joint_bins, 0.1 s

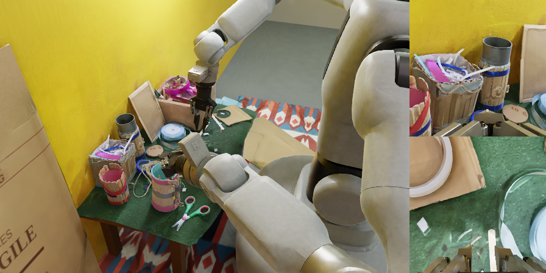R joints 24 47 -89 93 42 -41 -36, 469 -162 54, 4 14 -99, 99 -12 2, 23. L joints 68 -25 -1 -123 -67 13 -11, 475 140 176, 75 -50 -43, -47 -86 18, 1. Camera 136 758 789, 26 -74 -62, -95 -33 0

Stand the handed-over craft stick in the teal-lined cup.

130 131 124 127 130 128 129 58 128 127 129 129 129 128 128 0
